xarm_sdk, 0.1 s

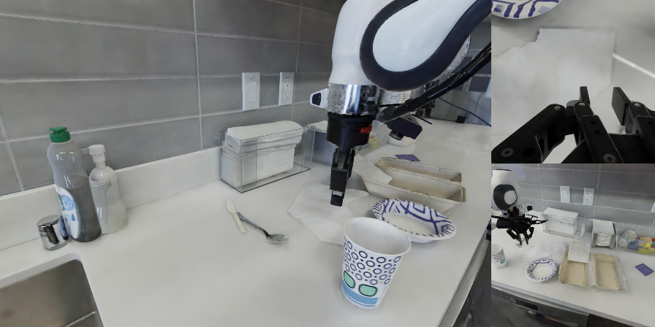R 464 56 95, -1 -1 -100, -43 90 -1, 30. Camera 232 488 340, 72 -59 -36, -63 -78 1
arm.set_servo_cartesian([464.3, 56.4, 95.0, -179.5, -0.8, -154.7])
arm.set_gripper_position(289)

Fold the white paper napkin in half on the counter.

arm.set_servo_cartesian([466.5, 69.1, 86.0, -179.9, 0.0, -155.3])
arm.set_gripper_position(291)
